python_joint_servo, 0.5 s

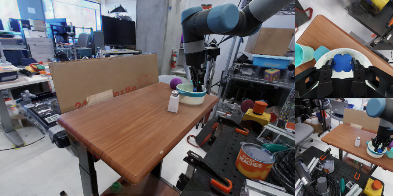R joints -205 -62 100 -122 -103 116, 562 -172 58, -19 -16 -97, -64 77 0, 34. Camera 337 432 251, 59 -71 -38, -75 -66 6
arm.servo_j([-3.569, -1.076, 1.746, -2.132, -1.805, 2.032])
arm.gripper.move(0.034)

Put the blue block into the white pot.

arm.servo_j([-3.570, -1.062, 1.757, -2.151, -1.803, 2.025])
arm.gripper.move(0.047)
